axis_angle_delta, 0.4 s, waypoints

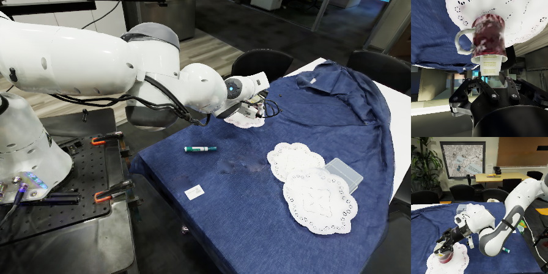R 833 217 131, 73 50 -46, -56 83 1, 56. Camera 249 -473 677, 31 62 -72, 93 -37 9

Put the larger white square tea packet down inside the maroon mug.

position: 0.5 -0.4 -2.4; rotation: 0.18 -0.50 -0.85 1.5; gripper: 1.5
